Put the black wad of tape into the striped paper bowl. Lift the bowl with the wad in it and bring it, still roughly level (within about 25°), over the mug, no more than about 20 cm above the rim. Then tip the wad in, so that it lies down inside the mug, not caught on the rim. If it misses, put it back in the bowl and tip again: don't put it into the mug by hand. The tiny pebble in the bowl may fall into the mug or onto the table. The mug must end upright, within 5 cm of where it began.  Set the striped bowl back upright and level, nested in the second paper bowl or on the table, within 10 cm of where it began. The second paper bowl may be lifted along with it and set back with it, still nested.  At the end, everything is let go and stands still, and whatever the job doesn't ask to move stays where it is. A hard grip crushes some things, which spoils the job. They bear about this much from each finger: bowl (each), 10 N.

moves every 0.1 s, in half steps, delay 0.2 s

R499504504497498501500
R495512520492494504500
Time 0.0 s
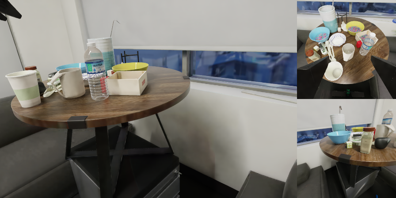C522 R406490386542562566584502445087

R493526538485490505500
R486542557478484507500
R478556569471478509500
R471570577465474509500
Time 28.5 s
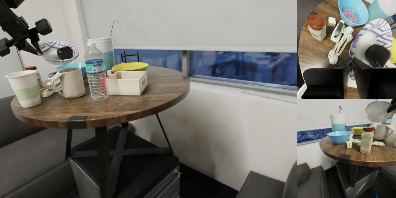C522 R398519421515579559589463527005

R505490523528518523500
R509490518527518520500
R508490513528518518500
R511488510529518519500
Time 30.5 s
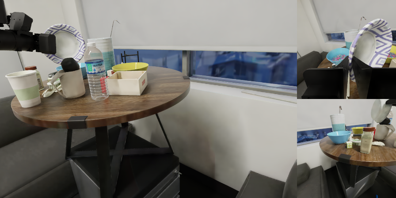C522 R406509422520512597597514478005

R503500492513500505500
R502500494509500503500
R503500492509500503500
R503500492509500503500
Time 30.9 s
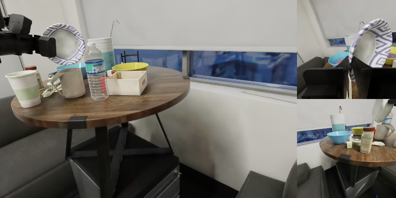C522 R406508421520504598596519479005

R503500492511498504500
R505500491513500505500
R503502491513500505500
R501502492509500503500
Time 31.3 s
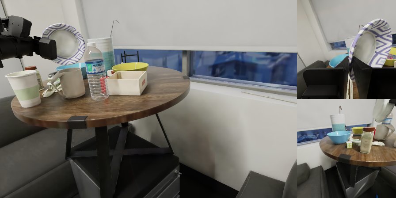C522 R407508419520497598596523481005

R503500492509500503500
R503500492509500505500
R501500496507500505500
hold
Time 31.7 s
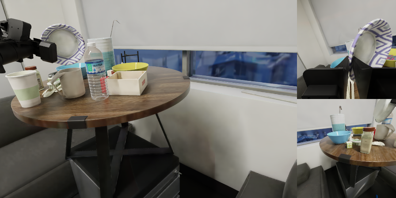C522 R407508418520490597595527483005

hold
hold
hold
R501502503495500496500
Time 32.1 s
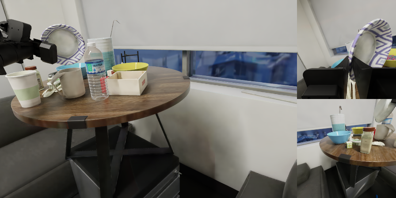C522 R408508417520488597594529484005

R502502505491502495500
R505500510483506488500
R505500515478508484500
R506500519473508480500
R507504522469508479500
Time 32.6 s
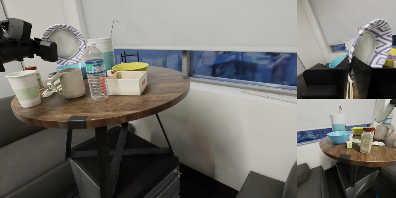C522 R408508419522495598596522480005

R507506522469506479500
R506506519469506479500
R506508519469504479500
R507512522469502479500
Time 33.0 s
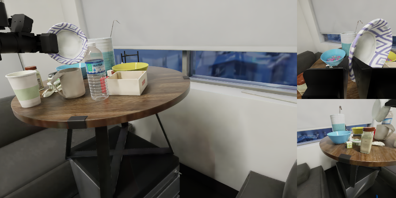C522 R409510423526513596596502474005

R509512522471500479500
R507516522471498479500
R507516524471498479500
R507518524469496479500
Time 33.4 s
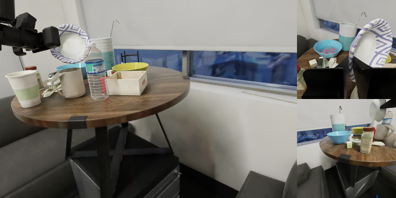C522 R411512427529528591595483475005

R505510515481498487500
R504512512482496490500
R507516517479496486500
R504514514481496487500
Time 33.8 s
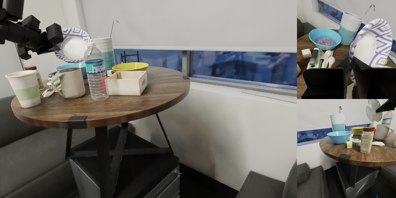C522 R411515431531540586593467482005

R504516514481496487500
R507520517477496486500
R505518515479494486500
R504518512481494489500
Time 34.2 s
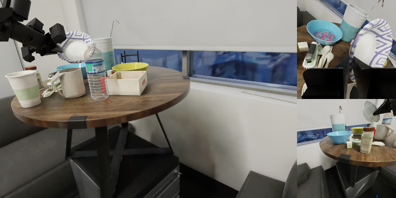C522 R412519434532549581590458490005

R505522515481494489500
R505522515481494489500
R504524512479492486500
R505526510479492486500
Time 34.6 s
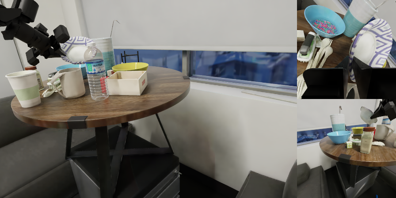C522 R413523436532557575586449502005

R505524510481494489500
R503526510481492489500
R503526510481492489500
R504528508481492489500
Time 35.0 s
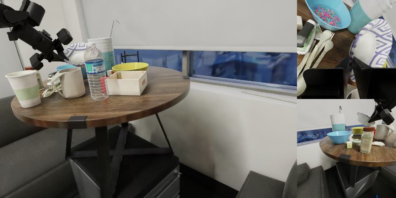C522 R414528438533565569581443514005

R504528508481492489500
R504528508479490488500
R504528506479490488500
R504526506481490489500
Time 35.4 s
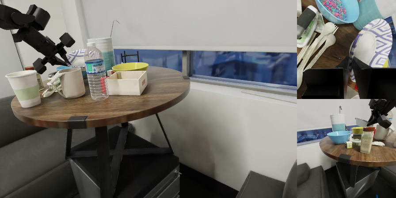C522 R415534440534571562576440527005

R506528506480490491500
R504528506480490491500
R502526505480490491500
R502522505482490491500
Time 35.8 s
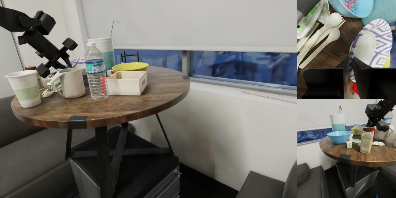C522 R415539441535577554569440541005

R502522505484490492500
R505522504486492493500
R501512503491496495500
R502508501494496498500
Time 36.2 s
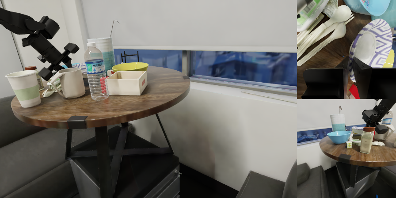C522 R416544442536581547562442553005

R501512503494496498500
R501514503492496497500
R502514501493496495500
R501510503495496496500
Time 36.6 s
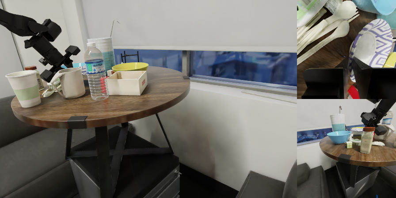C522 R416547442536582544559444558005

R501510503494496498500
R502506501
R502504501
R500508500
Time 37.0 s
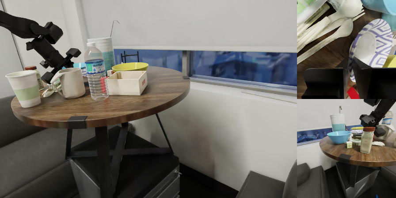C522 R416549443536584541556445562005

R500512500
R500512500
R500510500
R500508500
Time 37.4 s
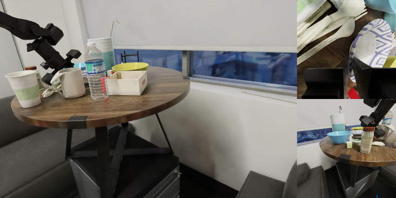C522 R416551443536584541556445562005

R500510500
R500508500
R500508500
R500508500
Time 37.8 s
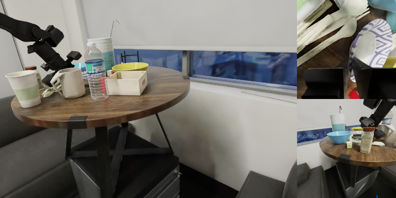C522 R416552443536584541556445562005

R500508500
hold
hold
hold
